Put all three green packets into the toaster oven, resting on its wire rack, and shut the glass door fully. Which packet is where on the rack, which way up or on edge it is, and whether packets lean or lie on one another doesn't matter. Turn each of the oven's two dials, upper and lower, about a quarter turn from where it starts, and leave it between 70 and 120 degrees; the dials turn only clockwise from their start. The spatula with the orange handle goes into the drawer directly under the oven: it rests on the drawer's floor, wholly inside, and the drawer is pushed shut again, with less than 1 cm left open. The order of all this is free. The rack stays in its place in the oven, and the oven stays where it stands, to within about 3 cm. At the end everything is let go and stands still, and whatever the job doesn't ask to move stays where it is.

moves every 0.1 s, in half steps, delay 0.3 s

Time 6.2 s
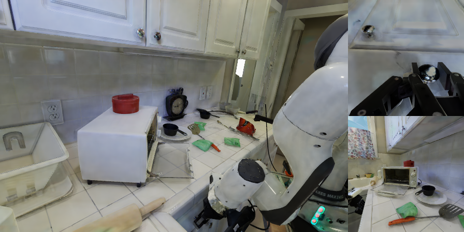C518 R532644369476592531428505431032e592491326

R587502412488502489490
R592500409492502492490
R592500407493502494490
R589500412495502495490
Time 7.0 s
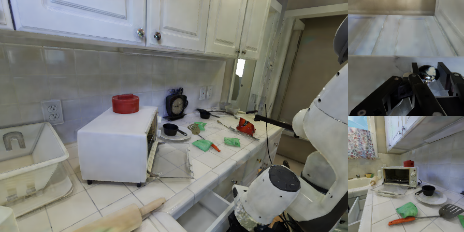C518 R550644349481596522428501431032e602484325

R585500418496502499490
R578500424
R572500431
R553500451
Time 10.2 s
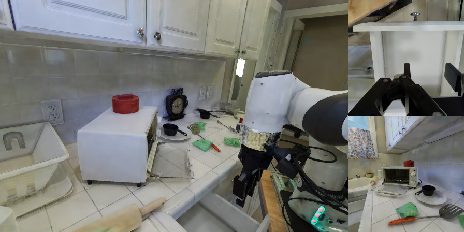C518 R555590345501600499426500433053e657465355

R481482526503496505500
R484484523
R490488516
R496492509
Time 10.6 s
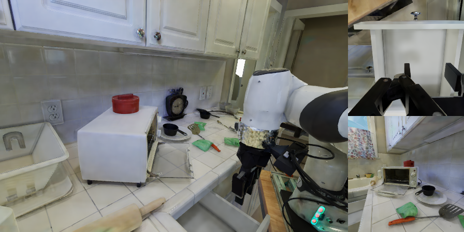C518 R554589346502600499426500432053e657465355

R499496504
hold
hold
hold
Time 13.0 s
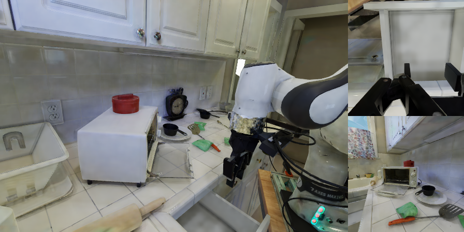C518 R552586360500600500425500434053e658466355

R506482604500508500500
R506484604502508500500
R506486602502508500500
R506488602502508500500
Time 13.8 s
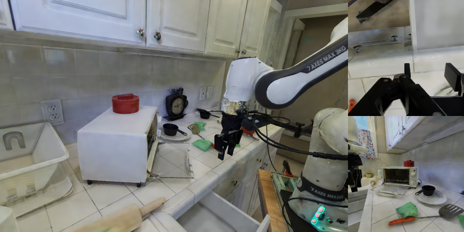C518 R554582390500600501420501440053e656465353

R495502606501508502500
R495506608501508502500
R494508610501510502500
R494510610501510502500
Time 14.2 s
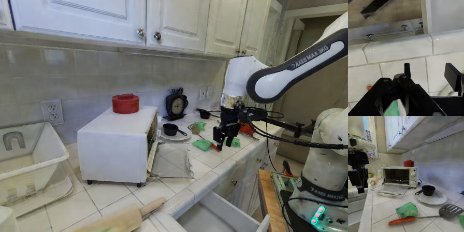C518 R556581404499600503417501444053e654465353

R494512612501510502500
R494512612501508502500
R496512612501508502500
R495512614501508502500
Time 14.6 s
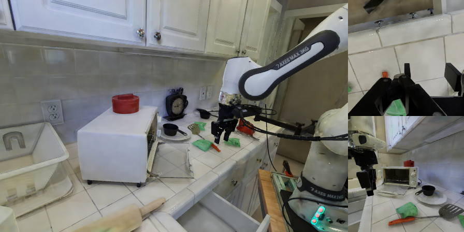C518 R558581418498600504414501448053e648463356

R497512615501510502500
R497512608502508500500
R494512587502506500500
R493510574502504500500
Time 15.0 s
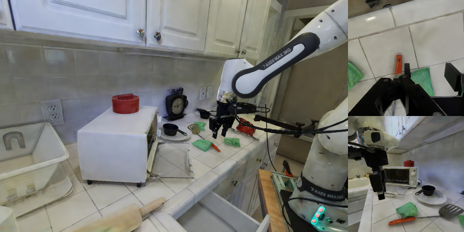C518 R559582433497600505412500452053e642461362

R491510566501504502500
R494508560
R495508556503504503500
R494506550
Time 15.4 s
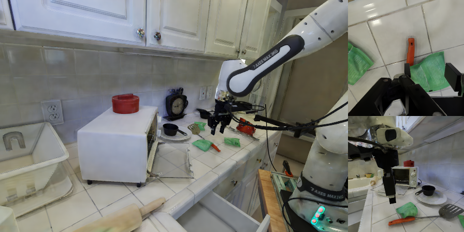C518 R560583444497600506410500456053e637461367

R495506546
R494506542
R495506540502502500500
R495506540
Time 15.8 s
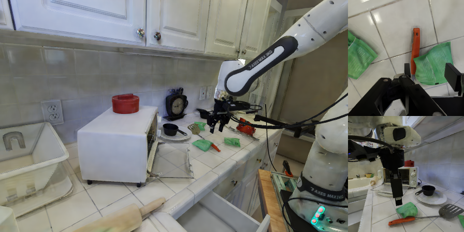C518 R560584449497600507410500457053e635460370

R495506538
R495506532
R493506527
R494506523
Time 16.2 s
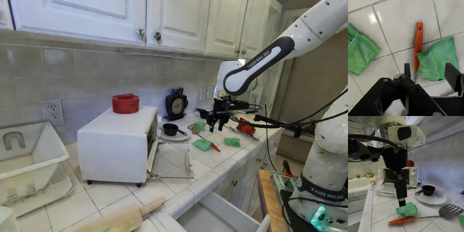C518 R560584452497600507409500458053e634460372

R495504521
R495504519
R495504519
R496504518
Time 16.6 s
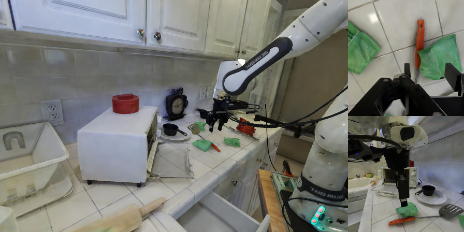C518 R560584453497600507409500458053e633461373

R497504512
R498502508
hold
hold
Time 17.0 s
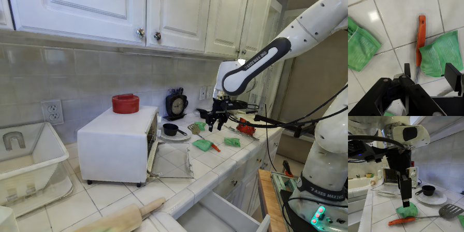C518 R560584455497600507409500458053e633461374

hold
hold
hold
hold
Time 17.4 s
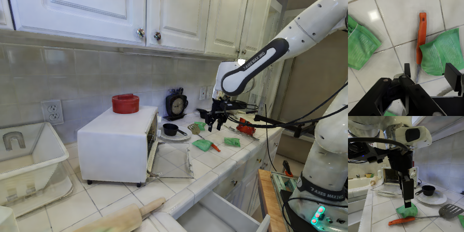C518 R560584456496600508409500458053e632461375

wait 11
R501500496
R501502496
R501502496
R509524478500502500488
R518546461500504500488
R515544464502504500491
R514556460502506500491
R511564462501508502491
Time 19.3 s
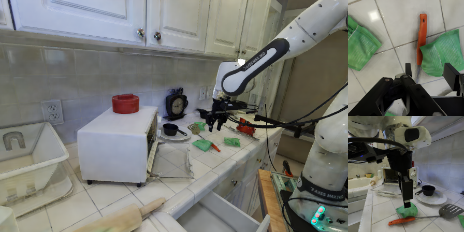C518 R560586455497600507409500458046e632461375

R507554469501508502493
R503560480501506502500
R496566491
R490568498
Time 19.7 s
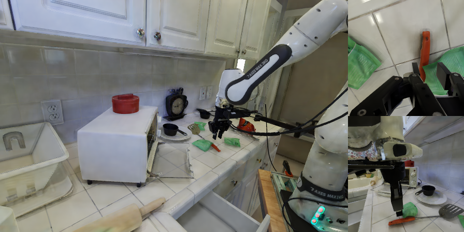C518 R564594449497600507409500459031e632461375

R489568502
R487554503
R488540505
R488528507
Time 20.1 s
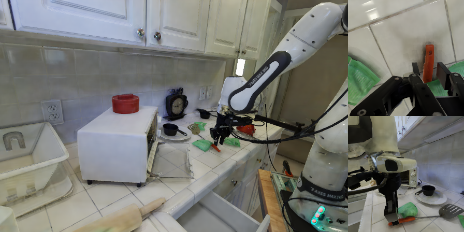C518 R565601447496600508409500459031e630461377

R488520507
R490514508500506500468
R490512508500506500468
R490512508500504500471
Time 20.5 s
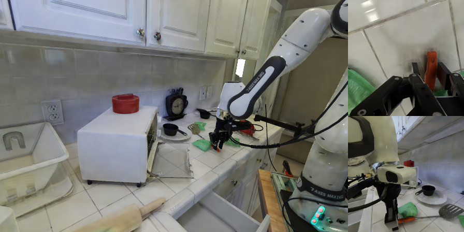C518 R565606447496600508409500459031e626461381

R490510508500504500480
R490510508500504500483
R490510508500504500483
R502508511500502500483
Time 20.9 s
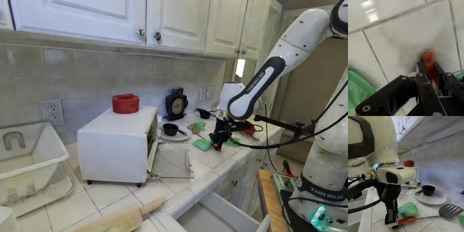C518 R565606447496600508409500460017e626462381

R513506513
R523494514
R529482515
R528450511
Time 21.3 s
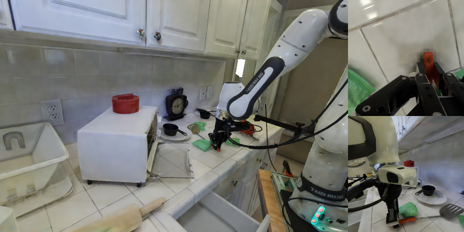C518 R564606447496600508408500461017e626462382

R525416508
R518390502
R511374498
R508400492
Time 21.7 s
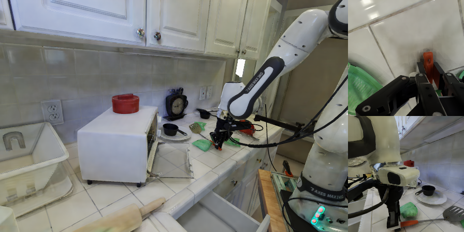C518 R567605450497600508408500462017e627462381

R509434488
R508464485
R506482485
R506490485495498503490
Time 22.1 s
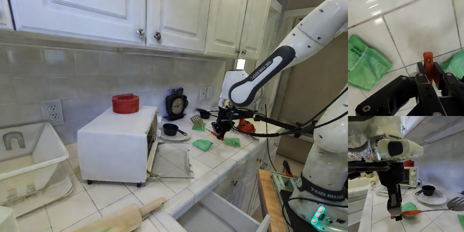C518 R568592452498599510408502462017e633460373

R504490484
R503488486
R502488490
R502492492
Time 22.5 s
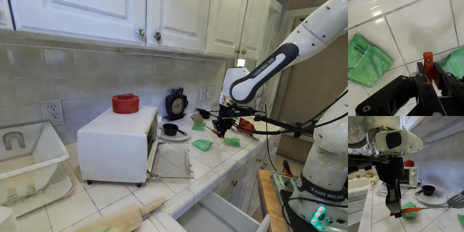C518 R568590451497600509408501462017e635460370

R499496494
hold
hold
hold
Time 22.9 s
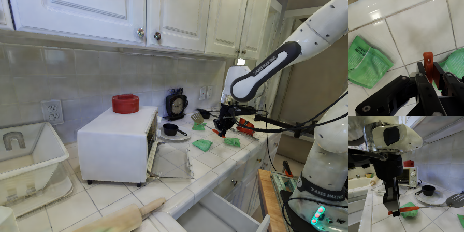C518 R569588450496600508408500461017e637461369

R499502504
R499502504
R499502504
R499502504
R497502503
R497502503
R497502503
R497502503
R497502503
R497502503
R497502503
R497500503
R497500503
R497500503
hold
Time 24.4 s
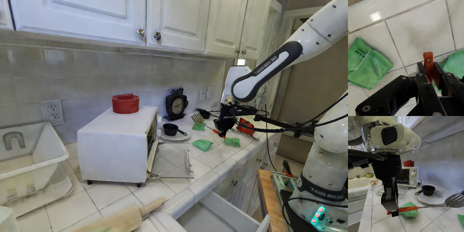C518 R569589449496600508408500461017e637461368

hold
hold
hold
hold
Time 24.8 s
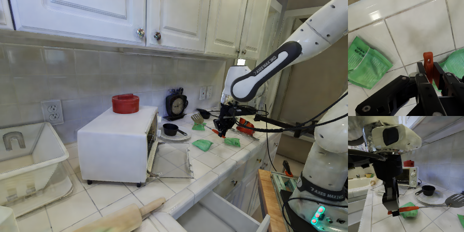C518 R569589450496600508408500461017e637461369

R499494471497496497490
R495490441495492495490
R494488429493490494490
R495482408493486494490
R500476397493486494490
R502474387491484494490
R508476405493488496490
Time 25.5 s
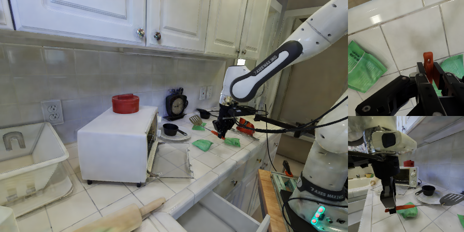C518 R567589445498600506409501458017e638461368

R510478406493488496490
R511478404493488496490
R509478393493486494490
R509482410495488497490
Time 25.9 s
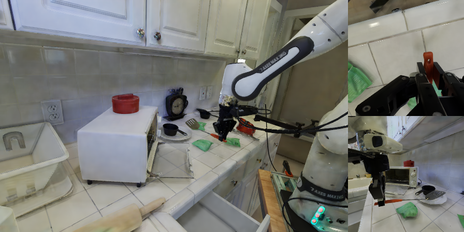C518 R564586432500600502413501451017e642461363

R510480408495488497490
R512482406493488494490
R511480396491486494490
R510484414493488494490
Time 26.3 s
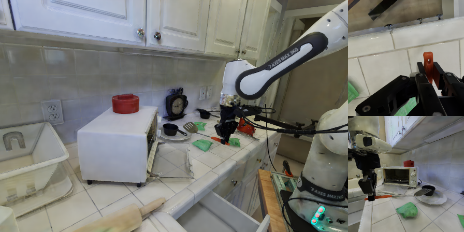C518 R563584420502600498416501445017e647462359

R511482412495488495490
R514484409493488494490
R514482398493488494490
R514484417495490495490
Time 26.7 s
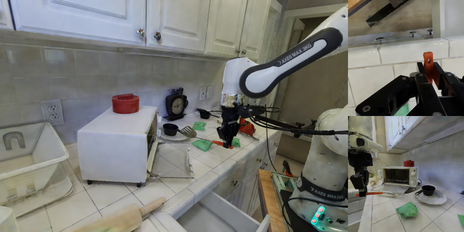C518 R562582408505600495420501439017e652464356

R518484416495490495490
R523486411495490495490
R528486402493488494490
R526488418495490495490
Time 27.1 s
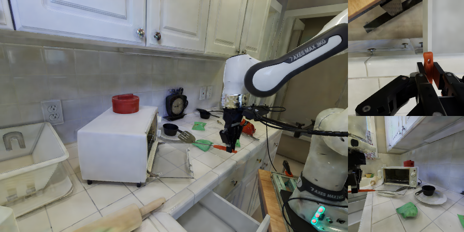C518 R561580395508599492424501434017e656465355

R534488420495490495490
R538488417496490493490
R545488408494490492490
R539490423497492495490
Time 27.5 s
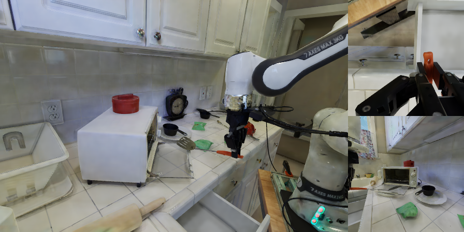C518 R562579383511599489429500430017e660466355

R545492424497492495490
R553494424497492495490
R559494415496492493490
R553494432497494495490
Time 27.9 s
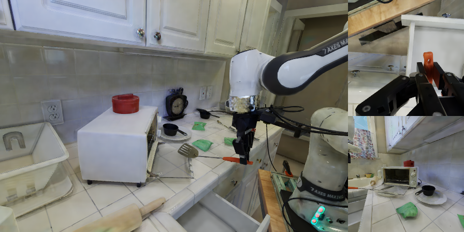C518 R565577371515598486433500426017e664468355

R556494431499494496490
R560496430499492496490
R564496421498492493490
R556498437499494496490
